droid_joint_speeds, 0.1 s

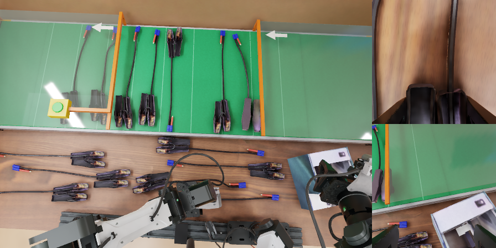R joints -56 47 61 -62 -32 -31, 193 -370 281, 75 -16 -64, -21 -98 0, 66. L joints -68 94 43 -22 4 15, 105 -44 17, 4 -30 -95, -99 -12 0, 49. Camera 145 3 858, 25 -1 -97, 3 -100 2

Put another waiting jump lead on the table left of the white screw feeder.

[0.00, 0.00, 0.00, 0.00, 0.00, 0.00, 0.30, -0.01, -0.01, 0.00, 0.00, 0.01, 0.00, 0.68]
